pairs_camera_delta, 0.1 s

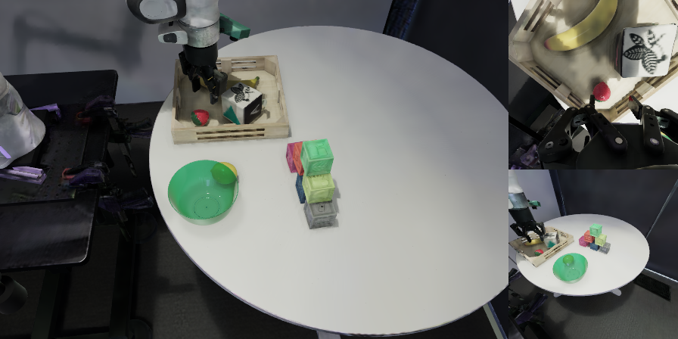R -123 -190 986, -3 60 80, 75 55 -38, 62. Camera 783, 1 -59 -80

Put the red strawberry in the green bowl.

position x=-19 y=+9 z=+3 rotation rx=+0.3 ry=+1.8 rz=+0.1 grip=-1
